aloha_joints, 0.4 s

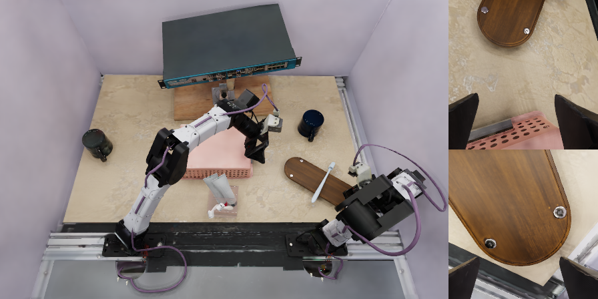R joints -60 81 45 -55 -20 -90, 124 -469 40, 26 19 -95, 50 -86 -4, 87. L joints -43 135 120 -46 50 41, 309 -143 110, -32 -77 -56, -95 24 21, 86. Camera -160 17 970, 48 -1 -88, 0 -100 1
[-0.751, 2.359, 2.097, -0.805, 0.878, 0.712, 0.98, -1.047, 1.418, 0.782, -0.963, -0.343, -1.568, 0.98]

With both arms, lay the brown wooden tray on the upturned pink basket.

[-0.808, 2.523, 2.196, -0.626, 0.829, 0.792, 0.98, -1.055, 1.398, 0.698, -0.885, -0.439, -1.582, 0.98]
